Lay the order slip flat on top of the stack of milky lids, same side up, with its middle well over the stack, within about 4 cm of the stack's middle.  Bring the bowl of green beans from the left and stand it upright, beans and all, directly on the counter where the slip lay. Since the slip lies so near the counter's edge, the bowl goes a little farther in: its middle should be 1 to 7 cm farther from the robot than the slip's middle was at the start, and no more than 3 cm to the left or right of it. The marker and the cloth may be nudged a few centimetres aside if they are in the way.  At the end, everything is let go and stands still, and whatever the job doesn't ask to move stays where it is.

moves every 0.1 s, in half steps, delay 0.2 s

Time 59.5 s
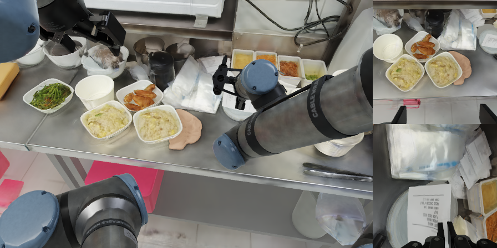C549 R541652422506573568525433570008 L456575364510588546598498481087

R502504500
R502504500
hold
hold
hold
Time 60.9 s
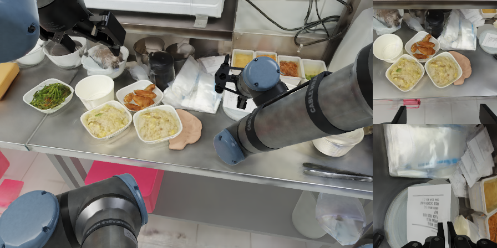C549 R543654424505576565526436573008 L456575364510588546598498481087

R511518533483500507492
R512520537481500507492
R514520538479500507492
R511516531483500507492
R511520531483500507492
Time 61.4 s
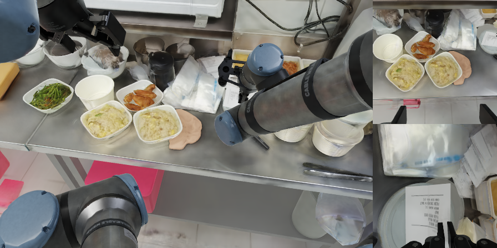C549 R545657429502582558528444578008 L456575364510588546598498481087

R510524529481500507492
R511528531479500507492
R511530533479500507492
R508524525483502505492
R508528523483502505492
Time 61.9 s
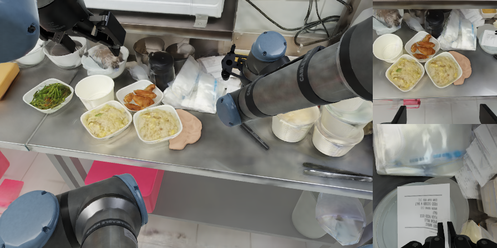C549 R546660434499587549529453583008 L456575364510588546598498481087

R507532521483500507492
R507536519483500507492
R504528516487500506492
R504528512486500504516
R503528510486500504516
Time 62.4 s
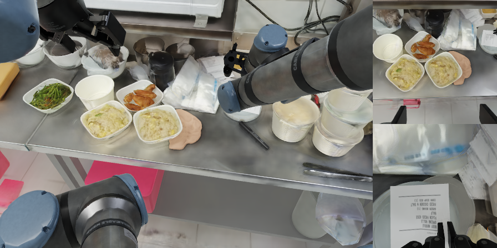C549 R547665437496591541531462587008 L456575364510588546598498481087

R503520508488500504516
R501514506492500503516
R501508504496500501506
R500504502
R499492494504500497540
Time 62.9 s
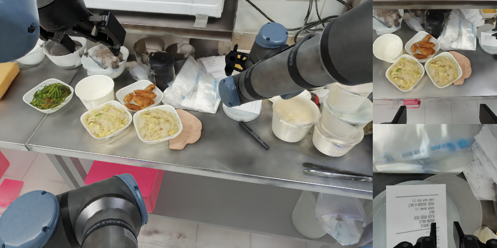C549 R548669438494594535532469589024 L456575364510588546598498481087

R498482488510500497540
R497472480514500496540
R494462477517500495540
R494460473519500493540
R494458473521500493534
